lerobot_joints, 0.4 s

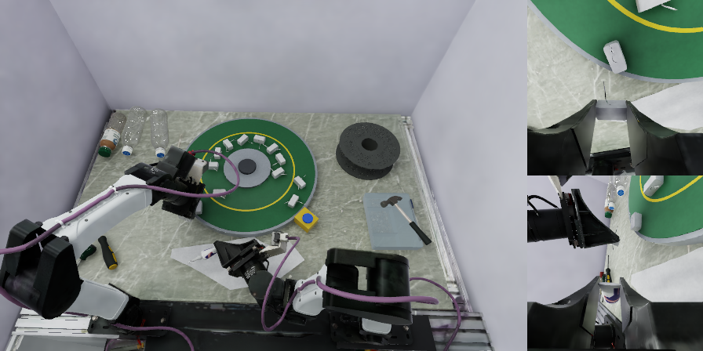R joints 80 102 25 69 48 75, 169 71 115, 85 53 -9, 12 -35 -93, 26. L joints -25 86 60 -45 -3 -6, 272 187 90, 33 -9 -94, -30 -95 -2, 38. Camera -104 -44 867, 54 2 -84, 3 -100 0
{"right_j1.pos": 80.4, "right_j2.pos": 102.2, "right_j3.pos": 25.1, "right_j4.pos": 69.0, "right_j5.pos": 48.0, "right_j6.pos": 75.3, "right_grip.pos": 30, "left_j1.pos": -24.5, "left_j2.pos": 85.7, "left_j3.pos": 59.9, "left_j4.pos": -44.6, "left_j5.pos": -3.3, "left_j6.pos": -6.3, "left_grip.pos": 43}

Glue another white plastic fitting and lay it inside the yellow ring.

{"right_j1.pos": 80.4, "right_j2.pos": 102.2, "right_j3.pos": 25.1, "right_j4.pos": 69.0, "right_j5.pos": 48.0, "right_j6.pos": 75.3, "right_grip.pos": 23, "left_j1.pos": -23.0, "left_j2.pos": 99.8, "left_j3.pos": 74.4, "left_j4.pos": -43.0, "left_j5.pos": -7.2, "left_j6.pos": -13.8, "left_grip.pos": 0}
